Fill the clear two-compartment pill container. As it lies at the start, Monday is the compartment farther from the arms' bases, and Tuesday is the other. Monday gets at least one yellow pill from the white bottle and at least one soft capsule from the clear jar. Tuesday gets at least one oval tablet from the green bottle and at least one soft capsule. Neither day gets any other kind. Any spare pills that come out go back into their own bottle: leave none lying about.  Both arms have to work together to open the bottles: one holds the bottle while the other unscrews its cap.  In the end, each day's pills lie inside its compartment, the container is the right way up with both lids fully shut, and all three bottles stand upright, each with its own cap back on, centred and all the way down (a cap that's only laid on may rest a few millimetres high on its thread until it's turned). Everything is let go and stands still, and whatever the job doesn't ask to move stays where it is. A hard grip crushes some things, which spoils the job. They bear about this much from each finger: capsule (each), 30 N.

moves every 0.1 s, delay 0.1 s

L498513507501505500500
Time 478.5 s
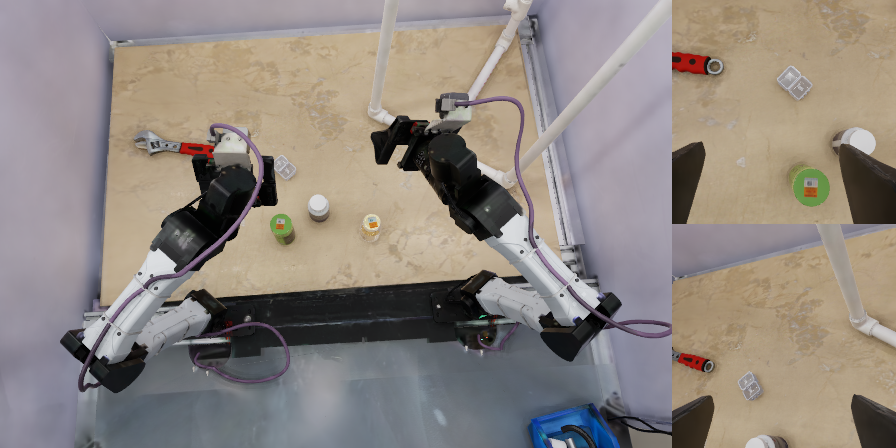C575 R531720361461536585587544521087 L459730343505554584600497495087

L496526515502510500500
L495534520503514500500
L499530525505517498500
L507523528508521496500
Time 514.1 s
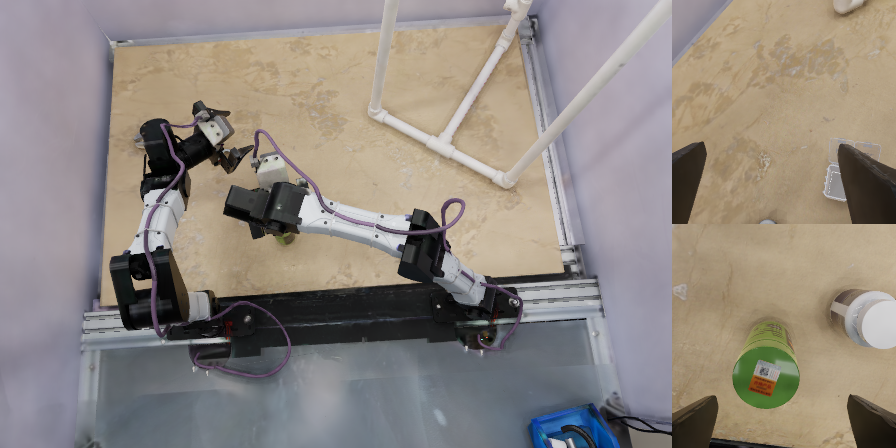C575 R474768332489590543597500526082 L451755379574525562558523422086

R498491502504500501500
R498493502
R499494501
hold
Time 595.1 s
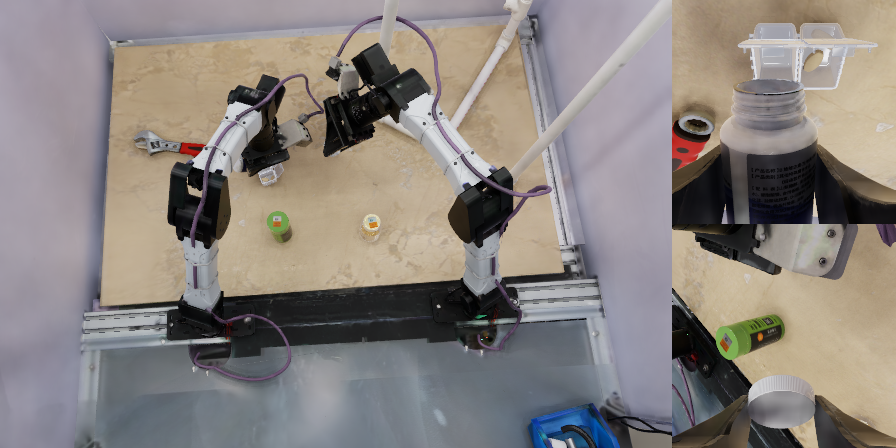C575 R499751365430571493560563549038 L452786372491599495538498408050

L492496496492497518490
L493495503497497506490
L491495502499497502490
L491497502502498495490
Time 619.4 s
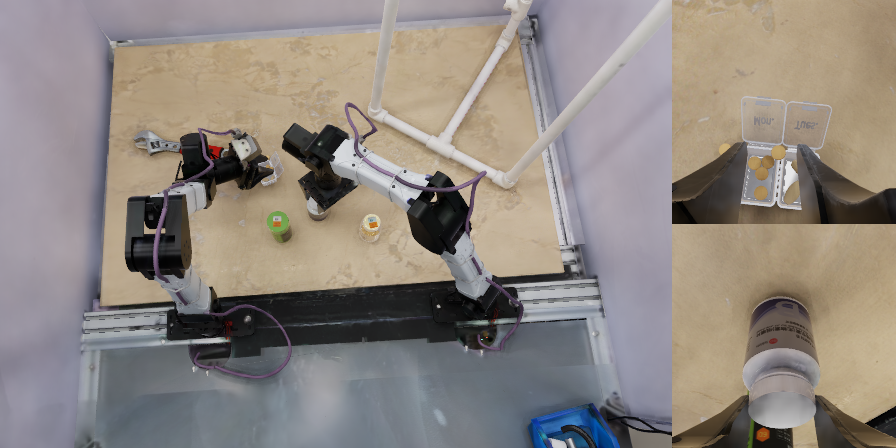C575 R493784345498600500564501423038 L463790373583537543547498412033

R501502498 L501509501
R501502498 L501510500
R501502499 L501511499
R501502499 L501510498
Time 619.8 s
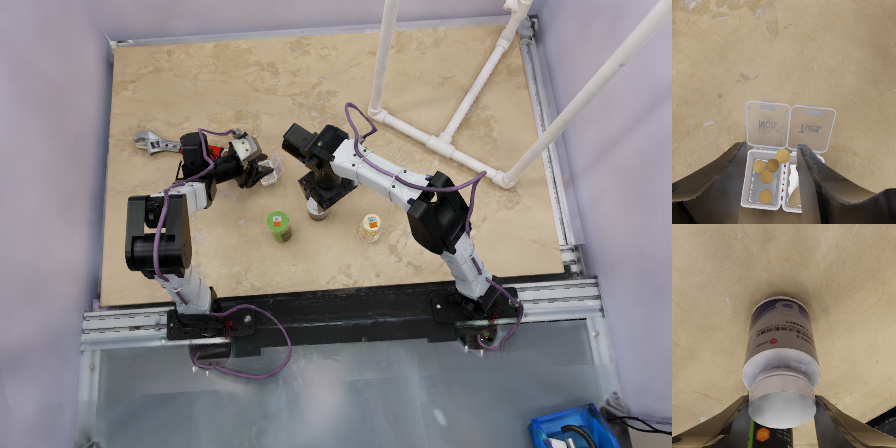C575 R493784345498600500564501423038 L463789374583536543547499412033

R501502499 L501509498
R501502498 L501510498
R501502498 L502510498
R501502498 L501508498
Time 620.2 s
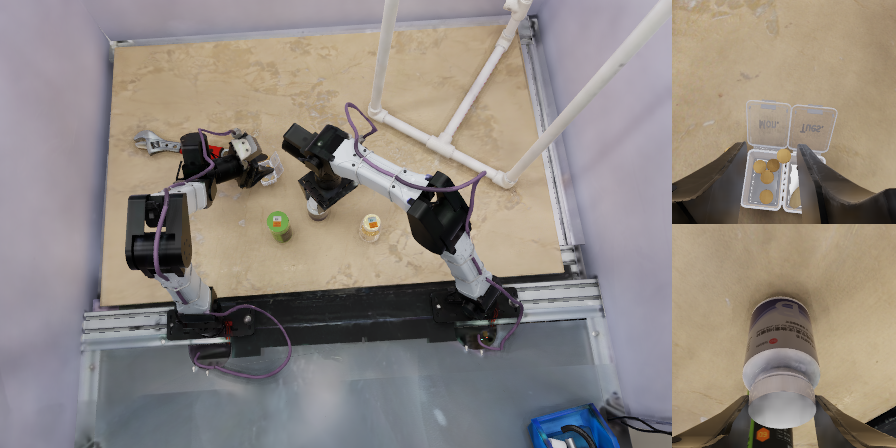C575 R493784345498600500564501423038 L463791374583536543547498412033

R502502499 L501504498
R502502499
R502502499
R501502498
R501502498
R501502498
R501502499 L500500501
R501502499 L499500502
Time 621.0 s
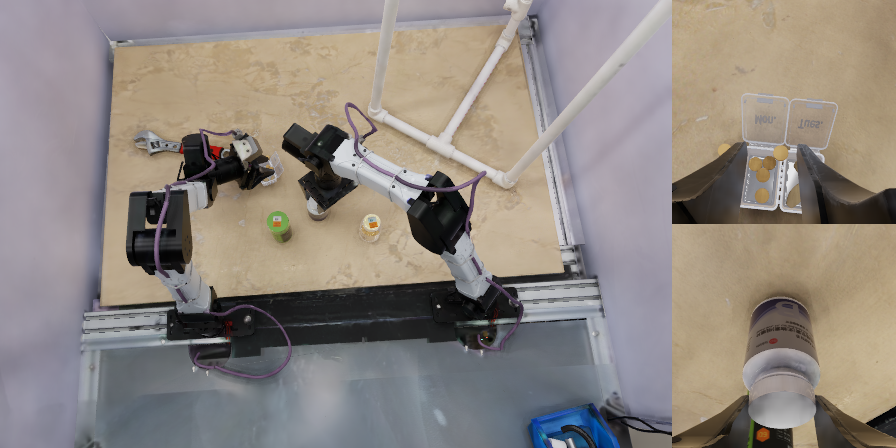C575 R493784345498600500564501423038 L463792374583536542546497411033

R501502498 L498500504
R501502498 L497500506
R501502498 L496500508
R501502499 L496500509
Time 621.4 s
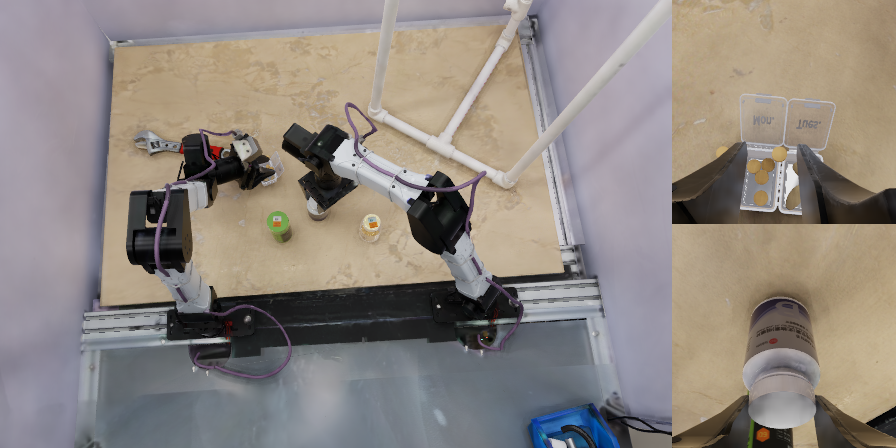C575 R493784345498600500564501423038 L464792374584535541545497411033

R502502499 L495500509
R501502499 L494500509
R501502498 L494500507
R501502498 L494500506
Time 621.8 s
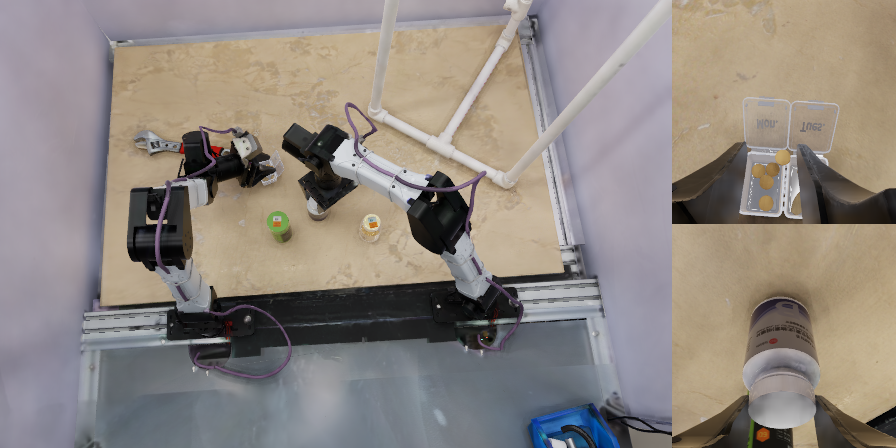C575 R493784345498600500564501423038 L464792375584535541545496411033

R501502498 L494499506
R501502499 L494499506
R501502498 L494499506
R502502499 L494499506
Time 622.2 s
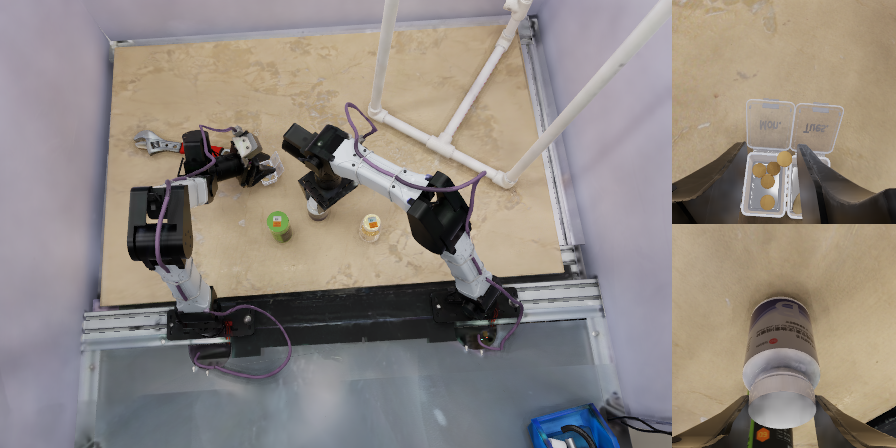C575 R493784345498600500564501423038 L464792375584535540545495411033

R501502499 L496499504
R501502499 L498499503
R501502498
R501502498
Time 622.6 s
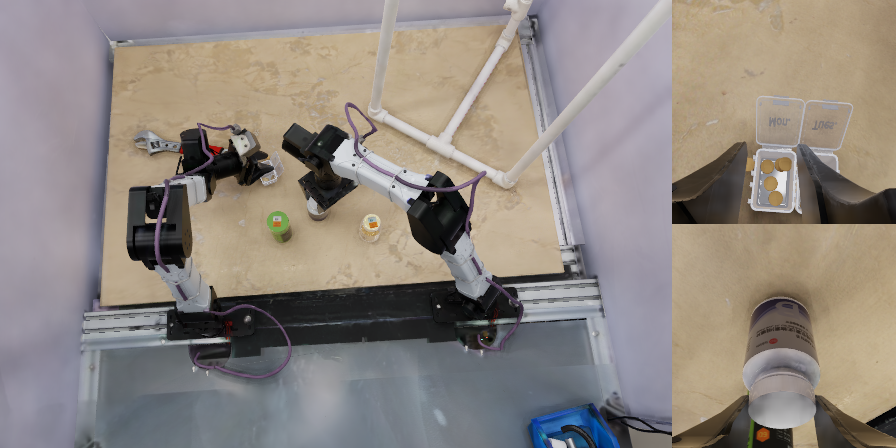C575 R493784345498600500564501423038 L463792376584536541545496411033

R501502498 L499499502
R501502498 L499499502
R501502499
R501502499
R501502499
R501502498
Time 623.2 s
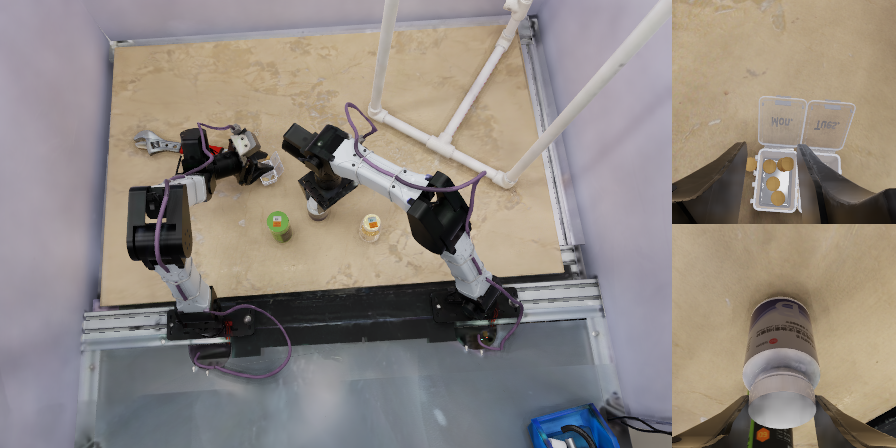C575 R493784345498600500564501423038 L462792377584536541545496411033

R501502498 L495491498
R501502498 L489483495
R501502499 L487479497495495503500
R501502499 L488475499491491505500
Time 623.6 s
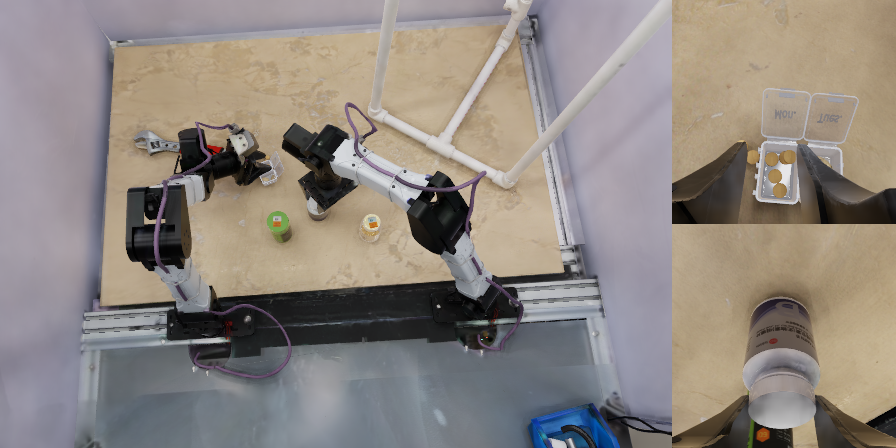C575 R493784345498600500564501423038 L460791376583537542547495412033

R501502499 L493478502487487507500
R501502498 L495486502482484508500
R501502498 L496495499478482508500
R501502498 L498498498476481508500
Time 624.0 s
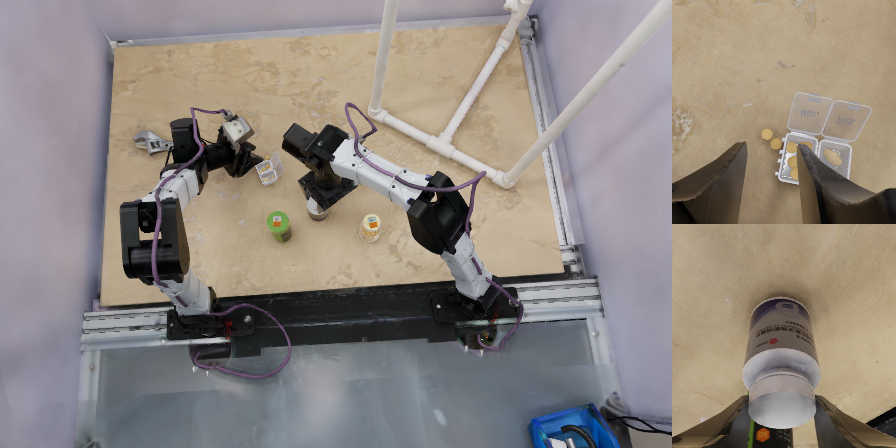C575 R493784345498600500564501423038 L456785379573549548558491419033

R501502499 L496497498476479508495
R501502498 L495494499477479508495
R501502498 L495493500478478509500
R501502498 L495494499478478509500
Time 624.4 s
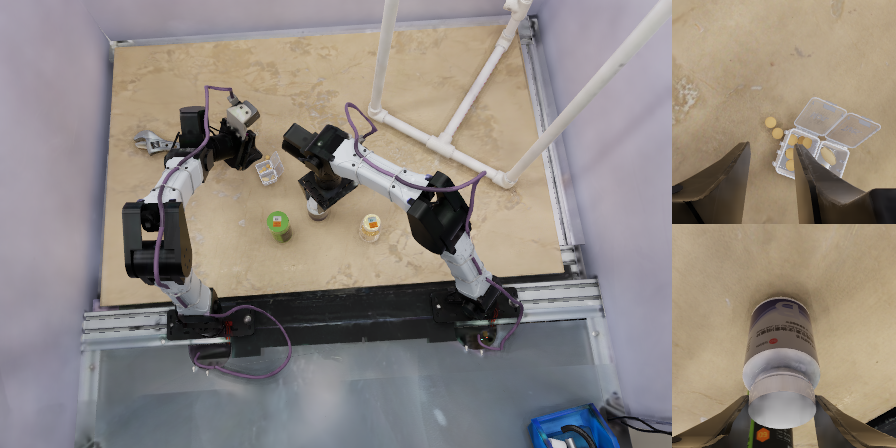C575 R493784345498600500564501423038 L455783381559564548573482434029

R501502499 L496499498477478509500
R501502499 L495505497476478509500
R501502499 L496513495475478509500
R501502498 L496517494474477509500
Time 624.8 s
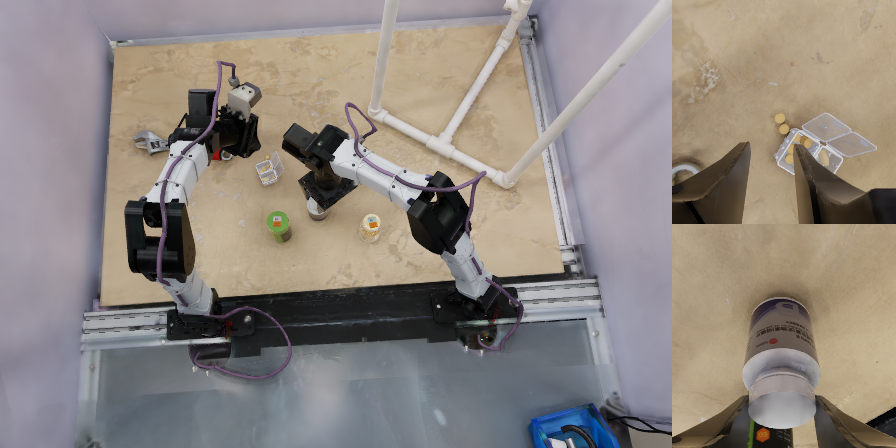C575 R493784345498600500564501423038 L454780384546575547584480449029

R501502498 L497516493475477509500
R501502498 L498515495476477509500
R501502499 L498514494476478509495
R502502499 L499514494476478510495
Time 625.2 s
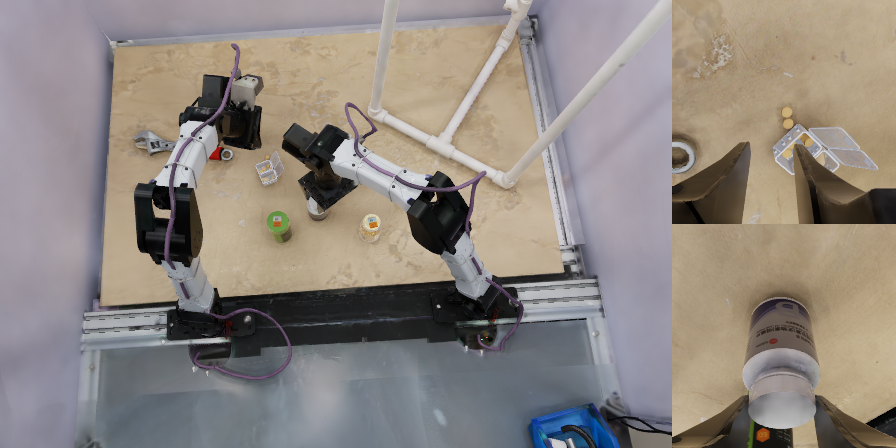C575 R493784345498600500564501423038 L453784385530589536594480472027

R501502499 L499514493476478510495
R501502498 L499514491476478510500
R501502498 L499513489476477511500
R501502498 L498513489476477511500
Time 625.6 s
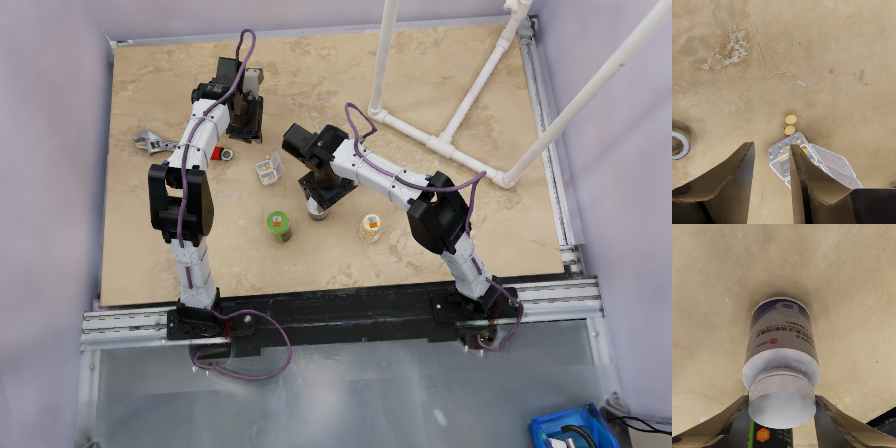C575 R493784345498600500564501423038 L454786388517596522599484493023

R501502498 L499512488476478511500
R501502498 L500512486475478511500
R501502499 L502512482480483509500
R501502499 L504511479484488507500
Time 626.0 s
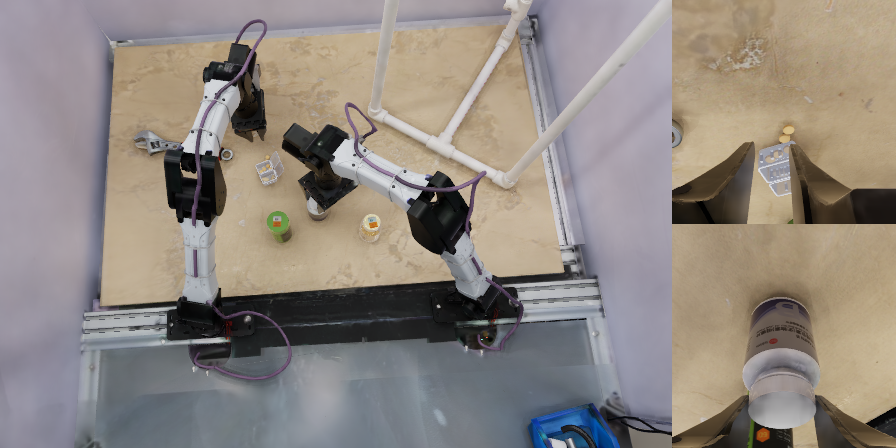C575 R493784345498600500564501423038 L454789390508599510599491511023

R501502498 L506509477489492506500
R501502498 L508506483492495505500
R501502498 L509507489495496504500
R501502498 L509509490495496503500
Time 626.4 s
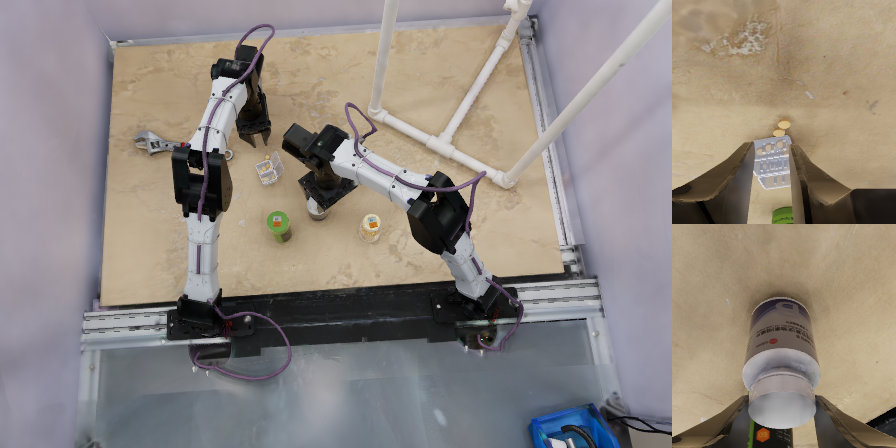C575 R493784345498600500564501423038 L456791387504600502598496518023

R501502498 L506508491496497503500
R501502498 L504507492496497503500
R501502499 L502506492496497503500
R501502499 L501506492496498503500
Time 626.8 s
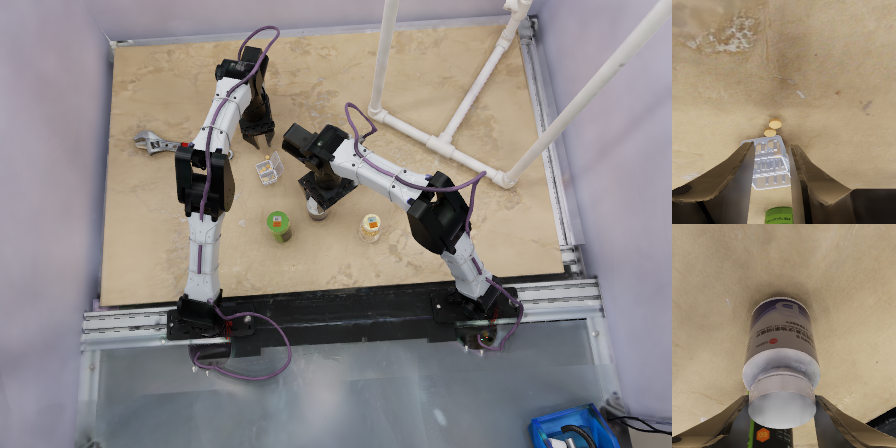C575 R493784345498600500564501423038 L457792386504600501598496519023

R501502499 L501505493497498503500
R501502498 L501505493497498503500
R501502498 L501504494497499502500
R501502498 L501504494497499502500
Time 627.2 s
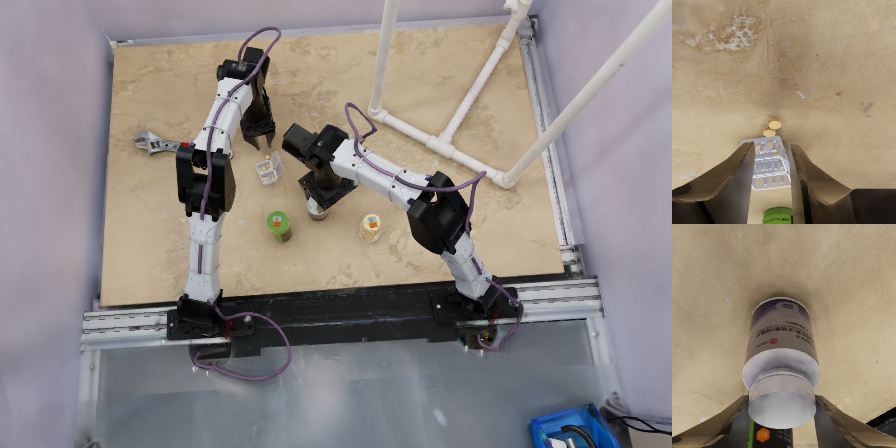C575 R493784345498600500564501423038 L458792385502600500598498520023

R501502499 L499504495
R501502498 L499501498
R501502498
R501502498
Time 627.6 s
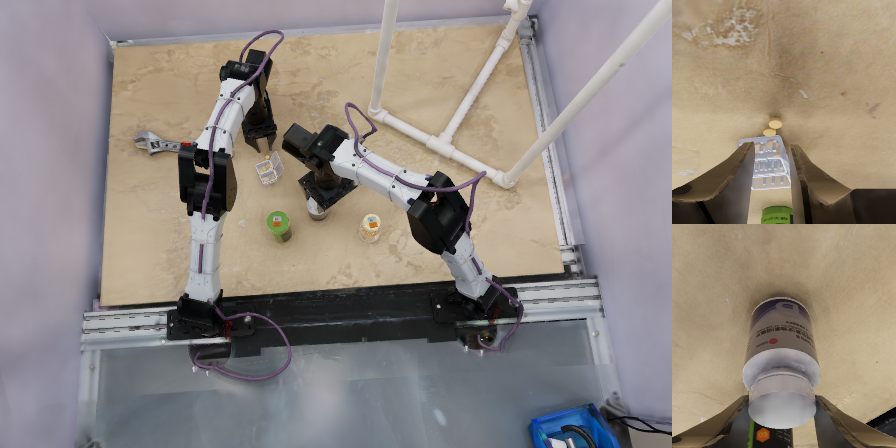C575 R493784345498600500564501423038 L458793384501600498598500521023

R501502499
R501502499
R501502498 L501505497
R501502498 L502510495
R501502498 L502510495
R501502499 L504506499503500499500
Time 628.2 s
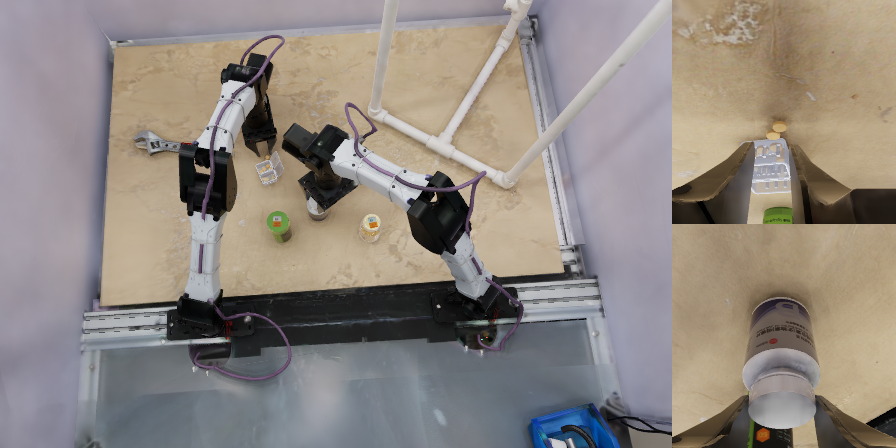C575 R493784345498600500564501423038 L457796382500600494598502521023

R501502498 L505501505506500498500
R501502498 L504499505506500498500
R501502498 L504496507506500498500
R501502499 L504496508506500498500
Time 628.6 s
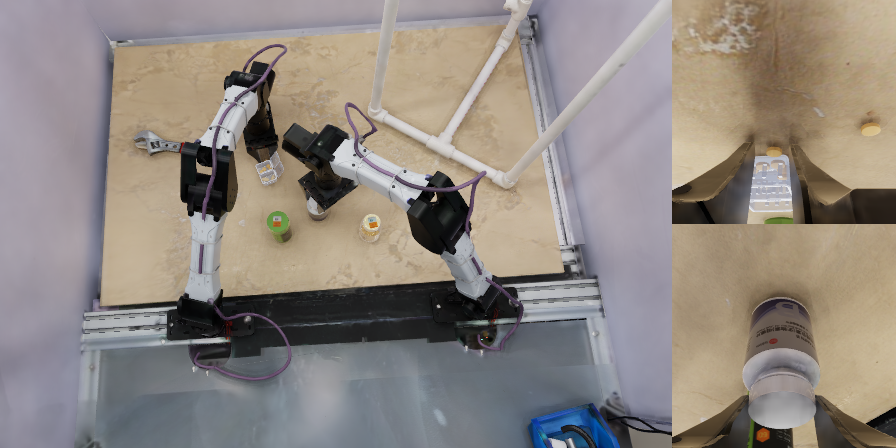C575 R493784345498600500564501423038 L457800380499600493598502521023

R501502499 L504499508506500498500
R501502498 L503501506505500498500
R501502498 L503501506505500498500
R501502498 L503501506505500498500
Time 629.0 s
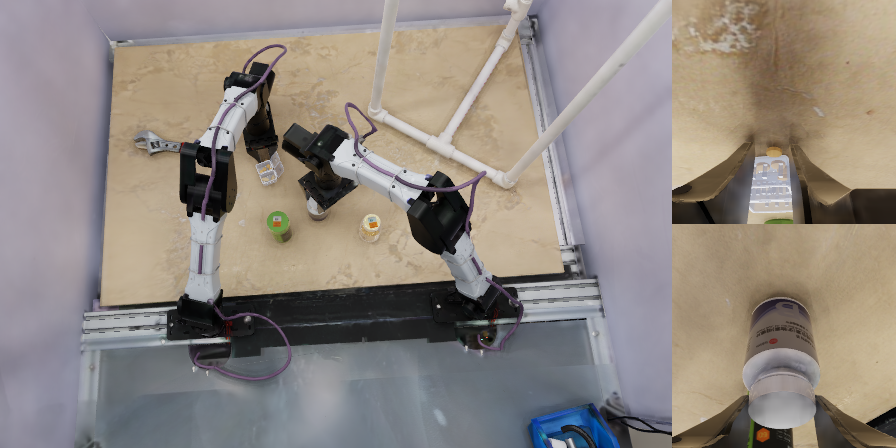C575 R493784345498600500564501423038 L457800380500600493598502521023

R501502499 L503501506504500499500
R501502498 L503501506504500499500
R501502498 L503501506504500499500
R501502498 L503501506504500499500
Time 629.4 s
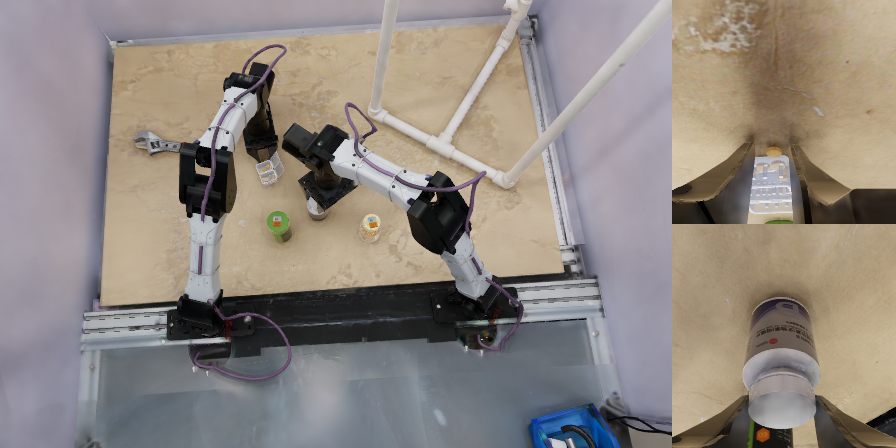C575 R493784345498600500564501423038 L457800380500600494598501521023

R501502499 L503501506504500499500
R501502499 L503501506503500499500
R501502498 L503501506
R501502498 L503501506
